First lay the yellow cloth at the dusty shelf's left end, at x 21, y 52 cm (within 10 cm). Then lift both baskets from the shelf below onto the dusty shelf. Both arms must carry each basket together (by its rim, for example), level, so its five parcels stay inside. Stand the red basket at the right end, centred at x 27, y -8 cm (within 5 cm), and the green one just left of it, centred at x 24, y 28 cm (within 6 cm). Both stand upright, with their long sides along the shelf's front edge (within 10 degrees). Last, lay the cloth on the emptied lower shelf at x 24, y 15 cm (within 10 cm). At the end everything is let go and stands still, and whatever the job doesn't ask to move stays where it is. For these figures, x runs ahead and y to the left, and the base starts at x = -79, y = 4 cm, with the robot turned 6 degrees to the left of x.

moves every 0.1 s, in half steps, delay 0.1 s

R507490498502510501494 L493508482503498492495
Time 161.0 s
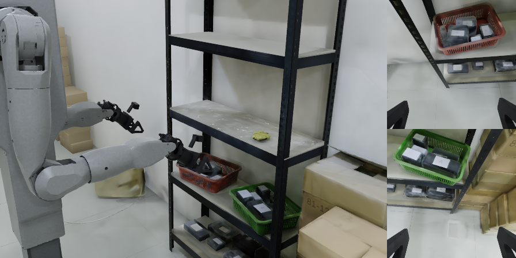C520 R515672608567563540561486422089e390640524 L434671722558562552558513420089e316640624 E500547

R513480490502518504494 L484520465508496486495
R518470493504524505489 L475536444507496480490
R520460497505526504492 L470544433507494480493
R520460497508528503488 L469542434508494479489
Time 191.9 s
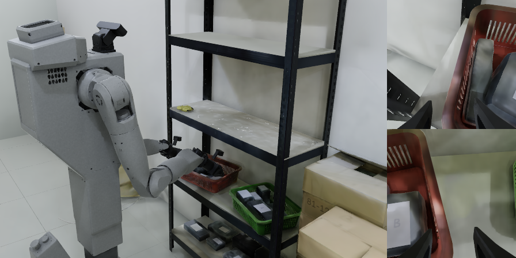C520 R545743737565567538551500414042e454694622 L487743790537564568587501451042e369697705 E500547

R525500535 L538498520494498500500
R526504534 L531502525496498502500
R527516529497502503500 L532506528e553490506
R520500523 L527496521e541494499
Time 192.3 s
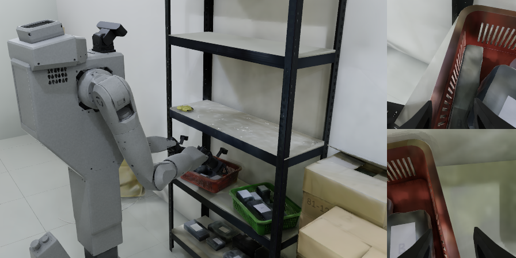C520 R550744742564567537550499413042e459691630 L493744795535567566588501453042e379695707 E500547

R512496526 L526496510
R509502524 L527502502
R511508518 L519506509
R511504515 L516504509
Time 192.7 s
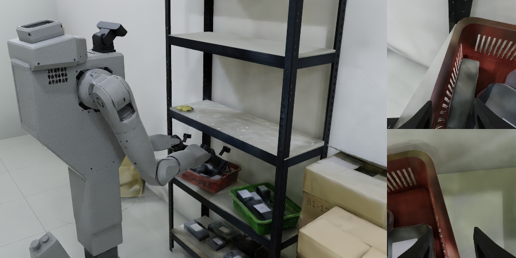C520 R553743746565567537549500413042e461689635 L498743797535567566588500453042e384693708 E500547

R509502514 L516500509
R508502515 L516498509
R505504515 L517498507
R507504514 L516500506
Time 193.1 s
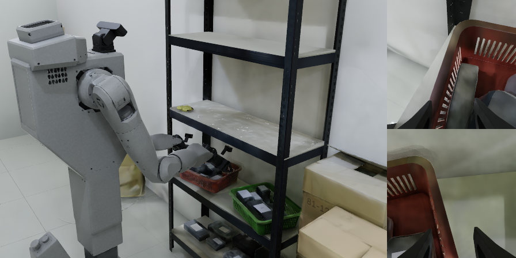C520 R556742748565567537549500413042e463687638 L500742800535567566588500453042e387692710 E500547

R502504510 L511500502
R500504506 L507500501
R497506503e507502495 L504502498
R496508502 L503502497e507502492
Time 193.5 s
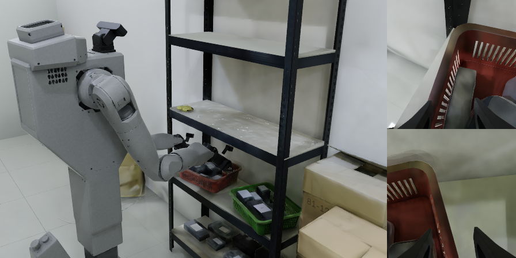C520 R556742750565567537550500413042e464686639 L501742800535567566588500453042e388691710 E500547

R497506500 L503502497
R500504497 L503504497
R500506497
R498506499
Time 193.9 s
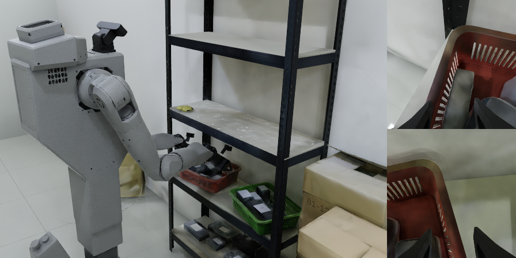C520 R555742751564567538550501414042e464686639 L501742800535566566588500453042e389691710 E500547

R498504499
R498504499
R500504500
hold
hold
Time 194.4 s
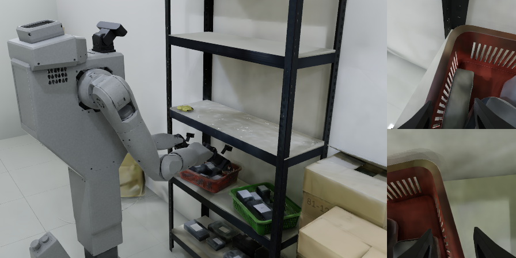C520 R555742750564567538550500413042e465686640 L502742800536566566588500452042e390691711 E500547

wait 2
R506510508 L501510520
R514518515 L501518541499502502500
R520522517 L499524552
R520518520503500497500 L501514557
R511514523 L503512545
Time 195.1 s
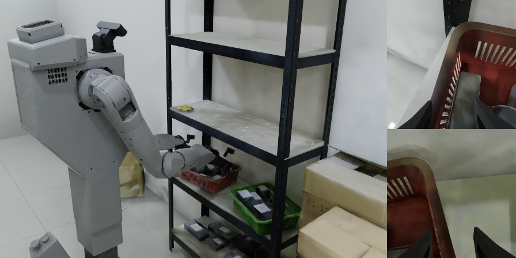C520 R560747751565566537549500413042e467684642 L502747807536568564587500451042e392689714 E500547

R504518517 L503518524
R501520511 L502520513
R502520507 L502520507
R500514506 L502516504
